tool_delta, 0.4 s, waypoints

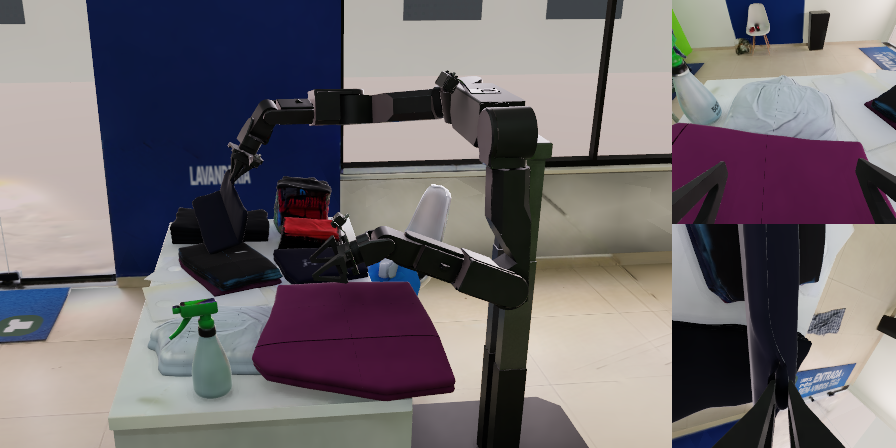R -311 624 2122, -48 87 -10, -80 -48 -37, 9. L -46 677 1563, -94 34 -8, -9 0 100, 99. Camera 853, 0 34 94, 100 0 0

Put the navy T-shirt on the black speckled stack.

R453500512498493525491 L498501500500500500500
